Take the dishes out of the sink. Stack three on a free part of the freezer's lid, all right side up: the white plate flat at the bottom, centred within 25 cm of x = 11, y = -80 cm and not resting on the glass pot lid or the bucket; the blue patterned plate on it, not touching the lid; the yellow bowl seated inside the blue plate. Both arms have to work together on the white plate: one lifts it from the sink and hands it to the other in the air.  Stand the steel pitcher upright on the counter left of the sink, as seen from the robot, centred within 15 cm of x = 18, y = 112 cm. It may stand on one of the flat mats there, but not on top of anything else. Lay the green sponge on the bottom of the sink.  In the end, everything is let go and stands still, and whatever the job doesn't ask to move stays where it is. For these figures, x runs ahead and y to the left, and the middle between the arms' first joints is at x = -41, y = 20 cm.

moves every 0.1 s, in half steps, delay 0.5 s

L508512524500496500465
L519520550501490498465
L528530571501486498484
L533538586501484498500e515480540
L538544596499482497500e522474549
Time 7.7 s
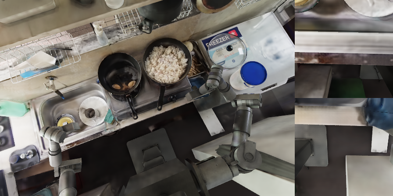C578 R579761306499600501593501538080e638735294 L375772251497600502593502538080e371751195

L534544601499482497500
L539540599499482497500
L539536592499482497500
L534528578501486498500
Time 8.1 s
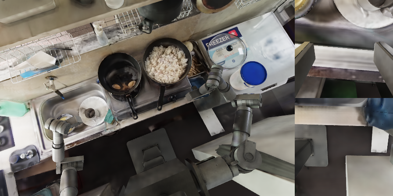C578 R579761306499600501593501538080e638735294 L379780264498600501588501547046e375749200

L527522562501490498500
L519508535
L510498513
L506496507
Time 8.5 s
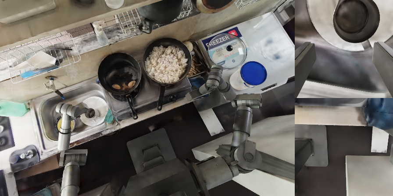C578 R579761306499600501593501538080e638735294 L385790284499600499580501559045e381744211

L507496505
L507496505
L505498504
L503498503
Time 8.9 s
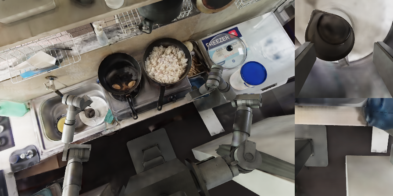C578 R579761306499600501593501538080e638735294 L388793291500600499578501563045e386740217

hold
hold
hold
hold
L505518498
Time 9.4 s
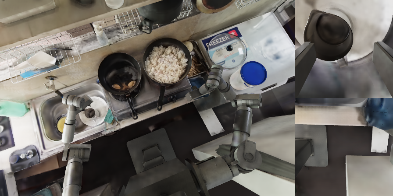C578 R579761306499600501593501538080e638735294 L388793292500600499578501563045e386740217

L511536498
L517554494
L520566493
L517568494
L514566492
L508558495
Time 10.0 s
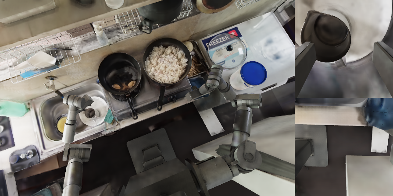C578 R579761306499600501593501538080e638735294 L390796292500600500578500563045e387742216

L504554495
L501542496
L501532496
L501516498
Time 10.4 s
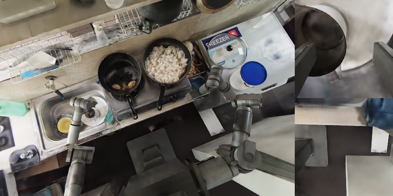C578 R579761306499600501593501538080e638735294 L393809291500600500578500563045e389747214

L501504498
hold
hold
L500500500500500500460
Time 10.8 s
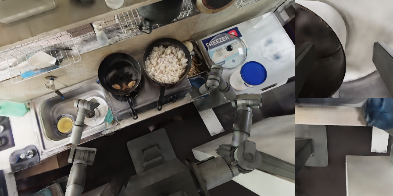C578 R579761306499600501593501538080e638735294 L393818291500600500577500563045e391749212

L500500500500500500460
L500500500500500500475
L500500500500500500494
L500500500500500500495
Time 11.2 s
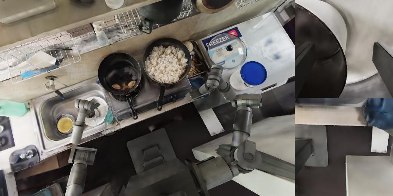C578 R579761306499600501593501538080e638735294 L393819291500600499577500563045e391749212

L500500500500500500495
L500500500500500500495
hold
hold
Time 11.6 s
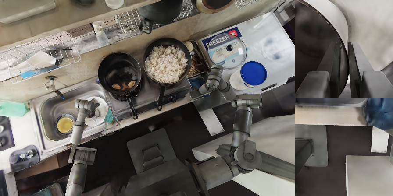C578 R579761306499600501593501538080e638735294 L393819291500600499577500563005e391749212

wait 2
L500492500
L500484500
L500462500
L497442501
L482432495
L467428485502502501495
L440436472502504501495
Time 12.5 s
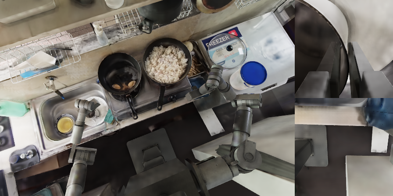C578 R579761306499600501593501538080e638735294 L394818291500600499578501563005e391749212

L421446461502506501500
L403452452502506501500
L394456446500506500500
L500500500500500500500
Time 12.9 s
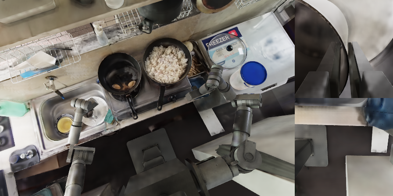C578 R579761306499600501593501538080e638735294 L391804289500600499578501562000e386747212

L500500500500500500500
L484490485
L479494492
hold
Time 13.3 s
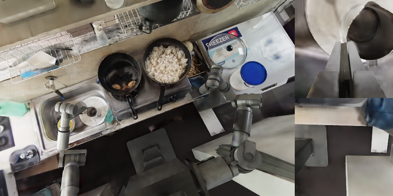C578 R579761306499600501593501538080e638735294 L373794279501600500582499557000e377745207

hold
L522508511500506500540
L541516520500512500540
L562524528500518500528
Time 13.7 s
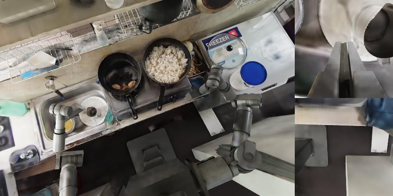C578 R579761306499600501593501538080e638735294 L373793279501600499582500557000e375745205

L574530535499522502506
L576536536499522502500
L575540533500520500500
L559548525500514500500
L543554517500508500500
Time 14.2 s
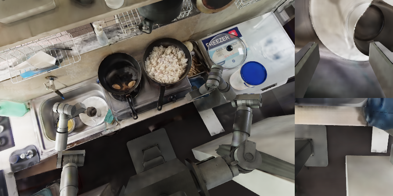C578 R579761306499600501593501538080e638735294 L380797282501600499586500551043e378745208

L526558506
L513560501
L505550498
L501540496
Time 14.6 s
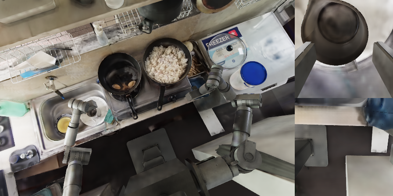C578 R579761306499600501593501538080e638735294 L394805290500600500592500538044e386746212

L501520498
L501506498
hold
hold
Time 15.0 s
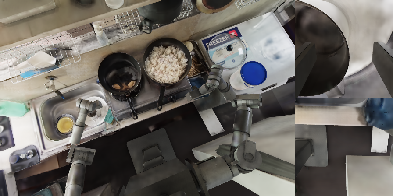C578 R579761306499600501593501538080e638735294 L398817291500600500593500537044e389748212

hold
L500500500500500500460
L500500500500500500460
L500500500500500500475
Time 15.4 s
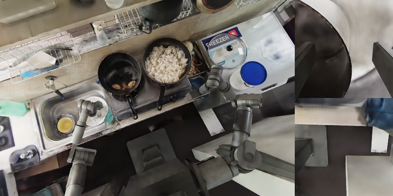C578 R579761306499600501593501538080e638735294 L398820291500600499593500537044e390749212

L500500500500500500494
L500500500500500500495
L500500500500500500495
hold
hold
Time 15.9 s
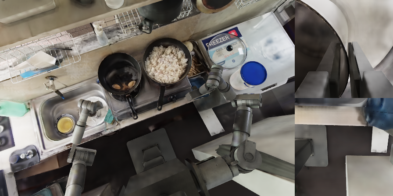C578 R579761306499600501593501538080e638735294 L398820291500600499593500537005e390749212

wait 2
L500490500
L500480500
L497458501
L497440501
L479430494
L462428483
L434440470
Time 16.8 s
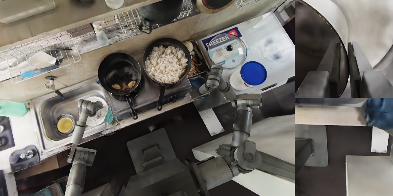C578 R579761306499600501593501538080e638735294 L398818291500600499593501536005e390748212

L416450461
L401454451
L392456447
L386458445
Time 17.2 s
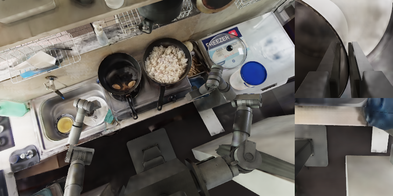C578 R579761306499600501593501538080e638735294 L395804288500600499593500536005e385746211

L387458443
L389456444
L389456444
L387456443
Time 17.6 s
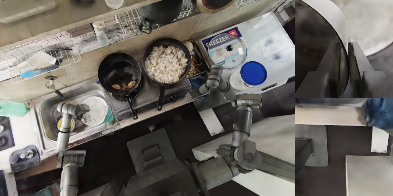C578 R579761306499600501593501538080e638735294 L376793279500600500593500536005e373744205

L389456444
L387464448
L388474450
L386484452
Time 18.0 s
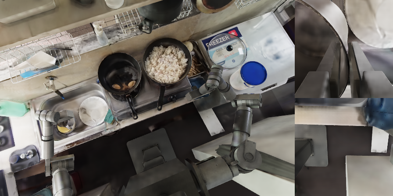C578 R579761306499600501593501538080e638735294 L353785267501600500593500536005e360739195

L381490454
L379494453
L379496453
L385500458
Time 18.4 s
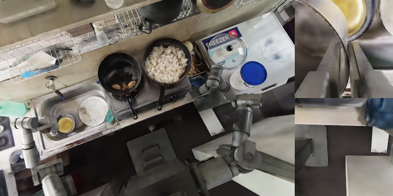C578 R579761306499600501593501538080e638735294 L331778256500600500594500535005e350732186

L392504458
L416512468
L435518475
L459524484
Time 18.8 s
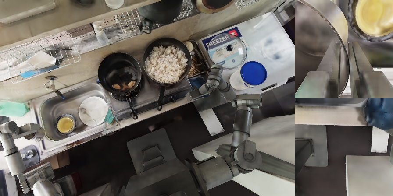C578 R579761306499600501593501538080e638735294 L306777247500600500594500535005e343723181

L478526491
L491522496
L498516499
L500508500
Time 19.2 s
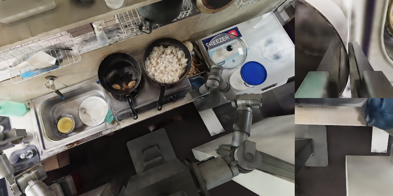C578 R579761306499600501593501538080e638735294 L287780240500600500593500536005e340715182

hold
hold
hold
L500500500500500500540
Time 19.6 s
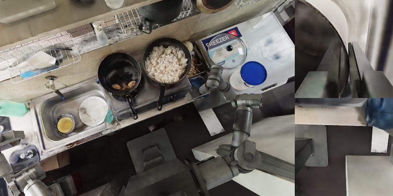C578 R579761306499600501593501538080e638735294 L284784239500600500593500537005e340713183

L500500500500500500540
L500488500500500500540
L500478500500500500526
L505462504500500500512
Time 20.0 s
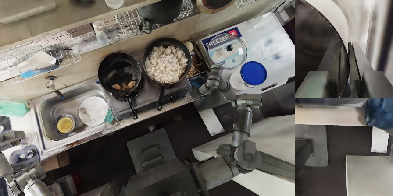C578 R579761306499600501593501538080e638735294 L284785238500600500593500537005e340713183

L512450507
L533454515
L552462522
L571488532500498500500
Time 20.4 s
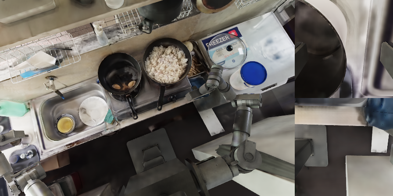C578 R579761306499600501593501538080e638735294 L284783239500600500593500536068e340713183

L587506540503496499500
L589530547505488493500
L583546551506480490500
L577560556509474487500
